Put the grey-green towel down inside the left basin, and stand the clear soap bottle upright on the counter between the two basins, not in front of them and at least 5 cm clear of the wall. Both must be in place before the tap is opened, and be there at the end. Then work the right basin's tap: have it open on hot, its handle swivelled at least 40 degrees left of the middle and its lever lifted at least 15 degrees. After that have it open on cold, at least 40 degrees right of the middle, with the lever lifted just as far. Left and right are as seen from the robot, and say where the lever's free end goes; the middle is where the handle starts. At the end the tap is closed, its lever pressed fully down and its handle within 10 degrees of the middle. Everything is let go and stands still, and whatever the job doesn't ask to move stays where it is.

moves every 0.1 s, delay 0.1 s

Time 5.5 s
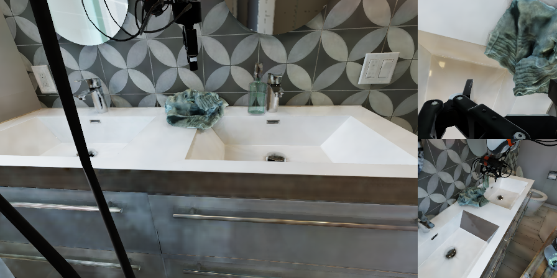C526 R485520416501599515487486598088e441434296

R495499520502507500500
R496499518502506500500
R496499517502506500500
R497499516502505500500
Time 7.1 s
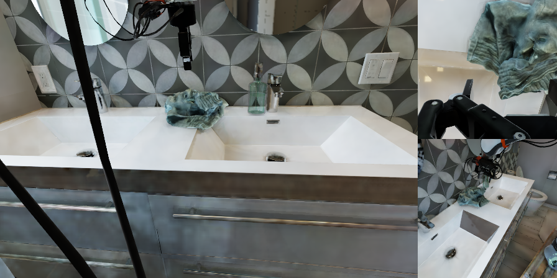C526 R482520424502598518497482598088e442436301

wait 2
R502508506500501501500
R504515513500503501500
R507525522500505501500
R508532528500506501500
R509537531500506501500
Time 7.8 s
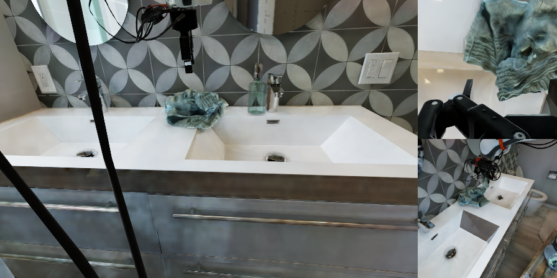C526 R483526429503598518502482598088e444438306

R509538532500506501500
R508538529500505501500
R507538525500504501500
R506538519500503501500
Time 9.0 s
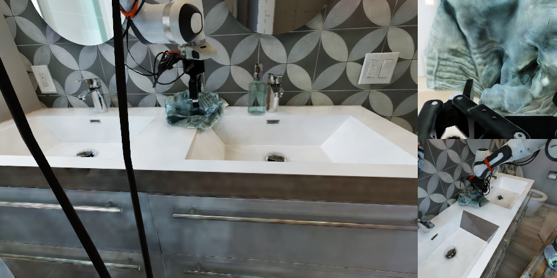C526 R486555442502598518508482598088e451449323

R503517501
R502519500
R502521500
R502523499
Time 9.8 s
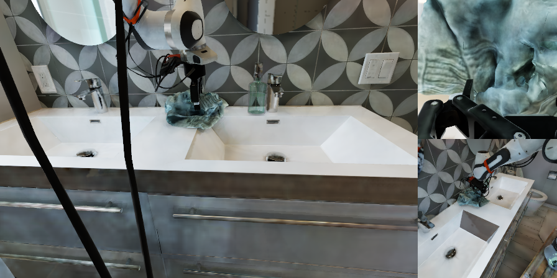C526 R487557444503598521508479597088e451450325

R500524494496500500460
R500524493496500501460
R499526490495500501460
R499529488495500501460
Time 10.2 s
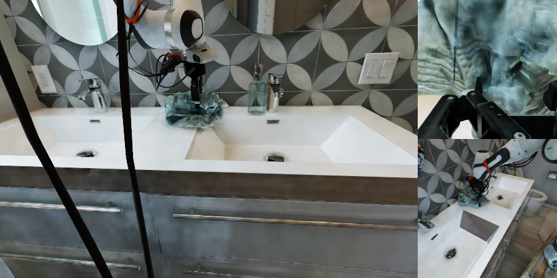C526 R487555445503597522508478597059e451450325

R498533488494500501460
R497536488494500502460
R498536488494500501460
R497536488494500501460
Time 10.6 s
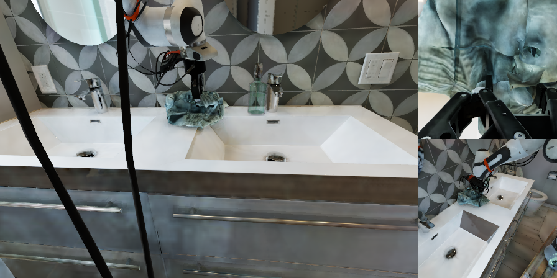C526 R487554445504597523508477597047e451450324

R497536488494500501490
R497536488494500501490
R498536488494500501490
R497536488494500502490
R497536488494500502490
R498536488494499502490
R497536488494499502490
R497536488494499502490
R497536488494499502490
R498537488494499502490
R497537488494499502490
R497536488494499502490
R491525487494499502490
R485514486494499502490
R474492484494499502490
R463472482494500502490
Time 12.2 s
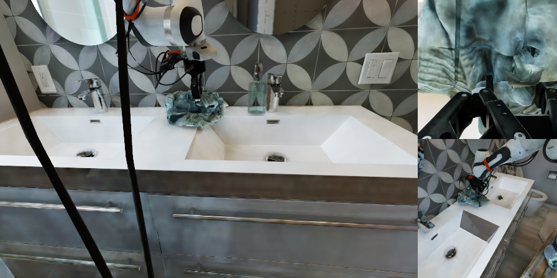C526 R486554446503597522508477597046e450449324

R455452479494500501490
R455434478496500501490
R456427477497498500490
R457427474497496500490
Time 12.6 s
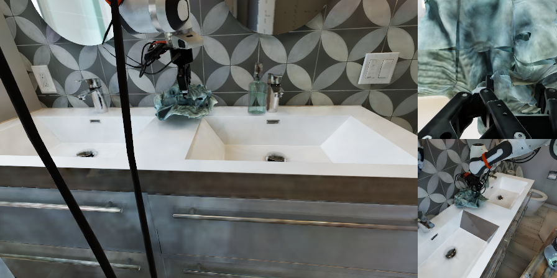C526 R471538444502598520507480598046e445444318

R458443472496493499490
R458459472495490499490
R457476473494486499490
R457487472494483499490
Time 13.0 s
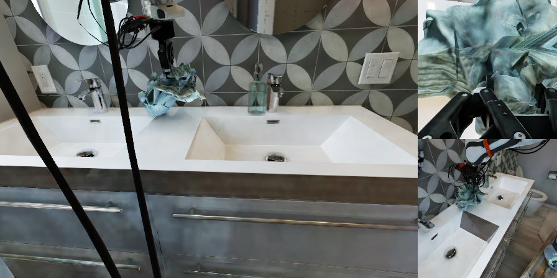C526 R460525441502598518500482598045e441440312

R456495471494479499490
R456500469494477498490
R456502467494475498490
R456502466494475498490
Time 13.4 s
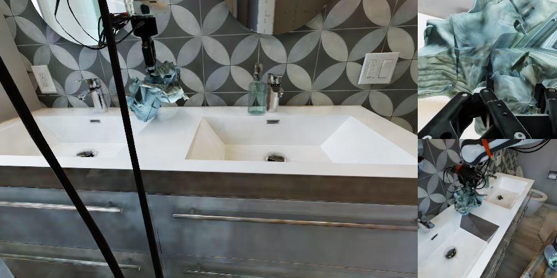C526 R446526438500599514481486597045e438439310

R456502466494474498490
R457501466494474498490
R458502466494474498490
R459503467494474497490
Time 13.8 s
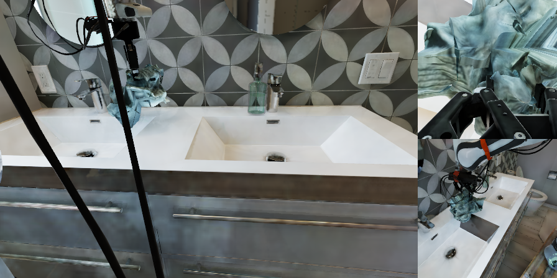C526 R431527433498599510458490590045e435438309

R460506467494474497490
R461510468494474497490
R464516469494475498490
R468521471495475498490
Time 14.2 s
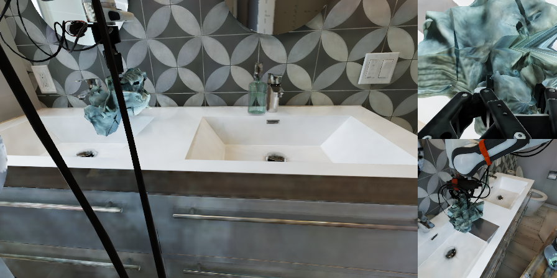C526 R417531428499600505438495578045e433438308

R473528474495477498490
R477533478496478498490
R482540484498480499490
R485545488499482500490
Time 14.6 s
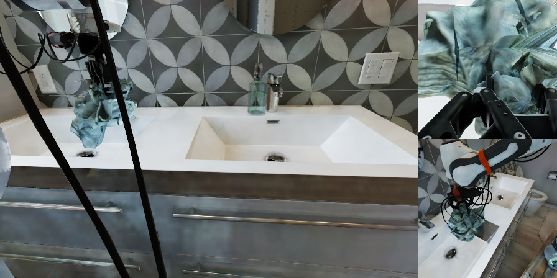C526 R408540422500600501424499565045e431439309

R491548490500484500490
R494549492500486500490
R496549493500487500490
R497547493500488500490
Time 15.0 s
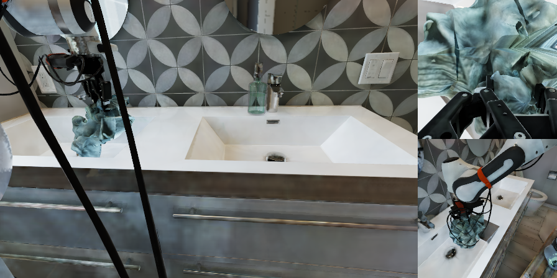C526 R405554421500600500417500555045e431441314

R498533494500491500490
R499530494500491500490
R499526494500492500490
R499526493500492500490
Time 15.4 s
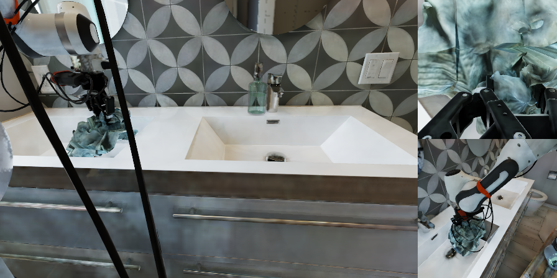C526 R404564421500600500413500550045e431443319

R499523493500493500490
R500519493500493500490
R501515494500494500490
R501512494500494500490
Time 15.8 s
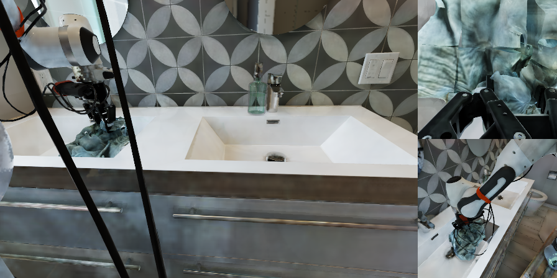C526 R403571421500600500411500546045e431445321

R502511494500495500490
R502511494500495500490
R502511494500495500490
R502511494500495500490
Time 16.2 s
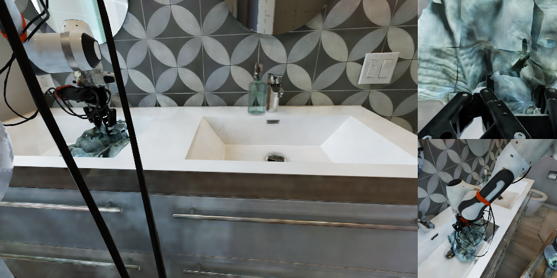C526 R402574421500600500411500545045e431446323

R503508494500496500540
R503505494500496500540
R502503494500496500540
R503502494500496500535
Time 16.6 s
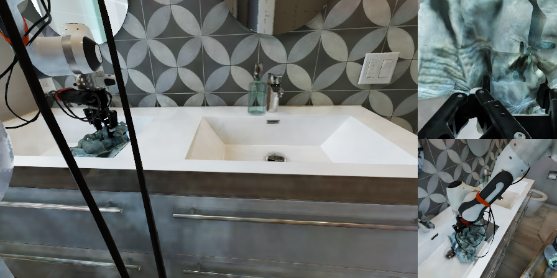C526 R402575421500600500410500544062e431447324

R503502494500497500526
R503501494500497500517
R503501494500498500508
R503500495
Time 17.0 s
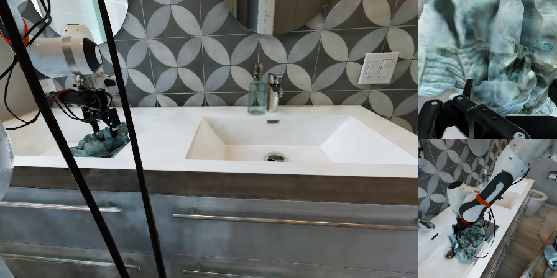C526 R402576420500600500409500542088e431447324

R503498496
R502497497
R501496498
R500496498
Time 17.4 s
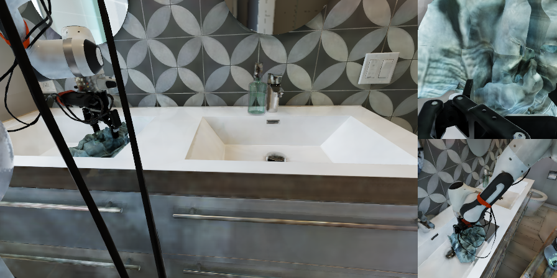C526 R403577420500600500409500541088e431447324

R499496498
R499498499
hold
hold
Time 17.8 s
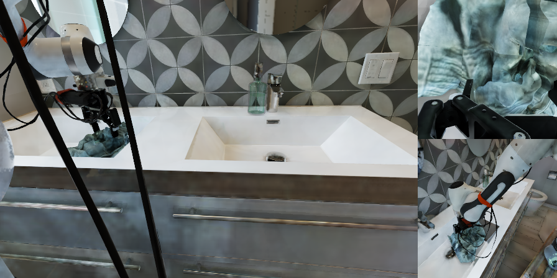C526 R403575419500600501409500541088e431446323

hold
hold
R501489500
R502476500
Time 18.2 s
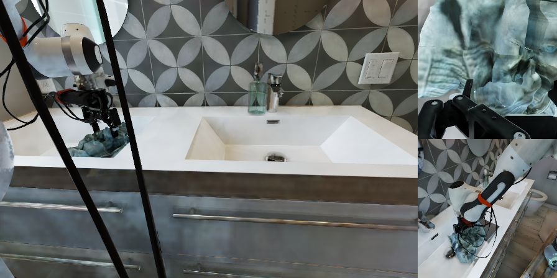C526 R403575419500600501409500542088e431445322

R506453499
R510434498
R521425499500500499500
R531423501
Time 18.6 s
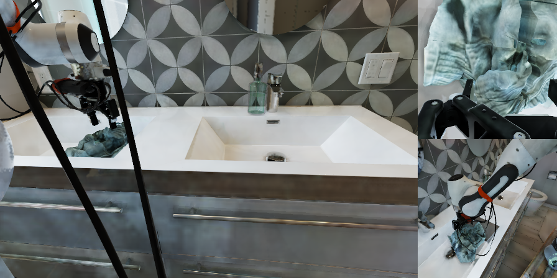C526 R404562420499600502409498542088e431442316

R539438502501500498500
R543454503
R544470505501500498500
R544479506500500498500
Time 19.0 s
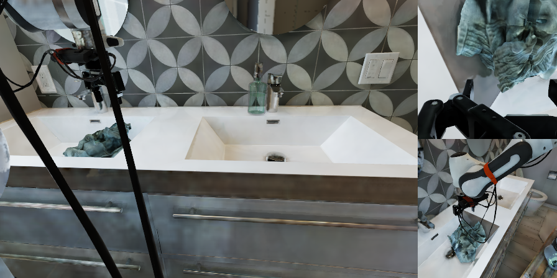C526 R416545421501600505409499542088e432437306

R544482507501500498500
R544481506
R544479507501501498500
R544478507501501498500
